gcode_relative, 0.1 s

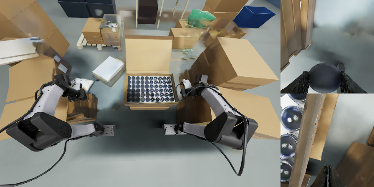R 293 -372 102, 26 8 -96, 27 -96 -1, 5. L 251 450 130, 5 10 -99, 28 -96 -8, 39. Camera 57 -1 752, 34 -1 -94, -2 -100 1

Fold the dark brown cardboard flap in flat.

T1 G91 G1 X0.0 Y0.0 Z0.0 A0.1 B0.0 C0.1 S0.0
T2 G91 G1 X2.2 Y-13.3 Z-0.2 A0.0 B-0.1 C-1.8 S34.9
